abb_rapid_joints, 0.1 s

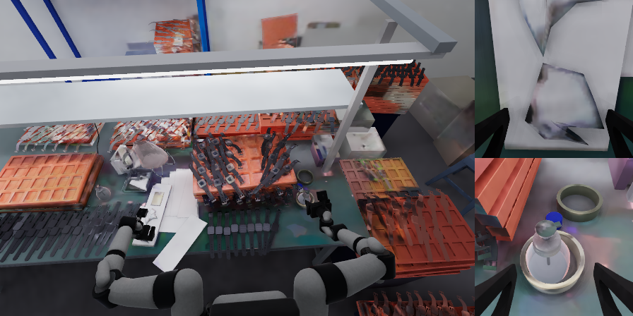R joints -49 63 -84 -77 82 -23 -1, 512 -375 102, 87 13 -47, 15 -99 1, 70. L joints -29 65 -34 -79 50 55 -19, 410 481 35, 19 -1 -98, -13 -99 -1, 88. Camera -47 31 1179, 63 -3 -78, -6 -100 -1
T_ROB_R: MoveAbsJ [-49.5,63.4,-83.9,-76.6,81.9,-23.0,-0.5], vmax, fine, tool0;
T_ROB_R: g_MoveTo 69.8;
T_ROB_L: MoveAbsJ [-28.9,65.1,-33.6,-79.3,50.3,54.6,-19.3], vmax, fine, tool0;
T_ROB_L: g_MoveTo 88.0;

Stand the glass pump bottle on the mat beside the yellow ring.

T_ROB_R: MoveAbsJ [-48.8,61.3,-82.7,-74.5,81.9,-22.3,-1.1], vmax, fine, tool0;
T_ROB_R: g_MoveTo 69.2;
T_ROB_L: MoveAbsJ [-29.6,66.0,-33.7,-79.8,50.7,55.0,-20.1], vmax, fine, tool0;
T_ROB_L: g_MoveTo 90.0;
